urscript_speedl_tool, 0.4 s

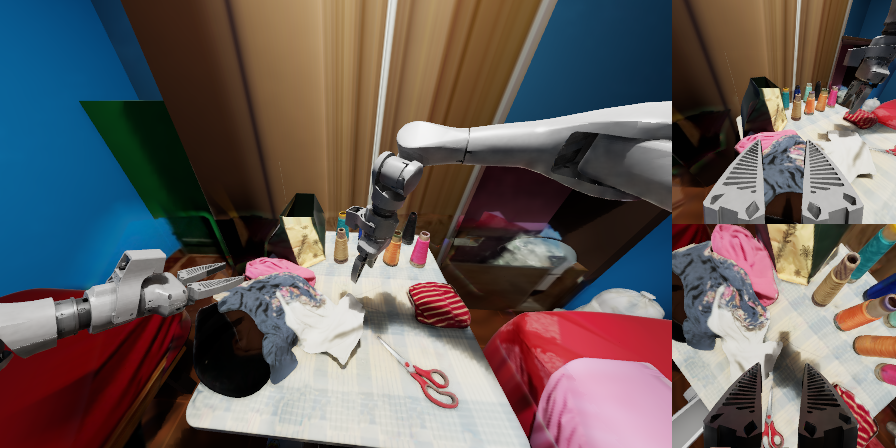R 84 459 414, -11 99 10, 69 0 72, 76. L -293 399 353, 49 46 74, 83 0 -55, 76. Base. Camera 658, 0 56 83, 100 0 0

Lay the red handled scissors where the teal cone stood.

speedl(in_tool([-0.264, -0.066, 0.055, 0.00, -0.10, -0.16]), a=5) # right
rq_move(91) # right
speedl(in_tool([0.000, 0.000, 0.000, 0.00, 0.00, 0.00]), a=5) # left
rq_move(91) # left
set_base([0.000, 0.000, 0.000])
